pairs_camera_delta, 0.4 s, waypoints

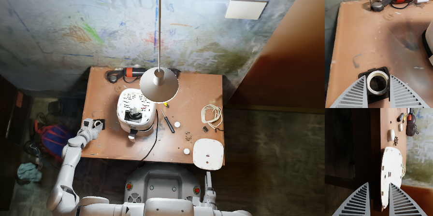R 271 408 1546, 9 -71 70, 6 -69 -72, 39. L -407 102 1622, 11 -28 95, 98 19 -6, 44. Camera 1616, 2 -33 -94

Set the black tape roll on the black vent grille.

R: position x=-1 y=-1 z=+0 rotation rx=+0.0 ry=+0.1 rz=+0.1 grip=+1 | L: position x=-1 y=-1 z=+10 rotation rx=+0.3 ry=+0.0 rz=+0.1 grip=-5
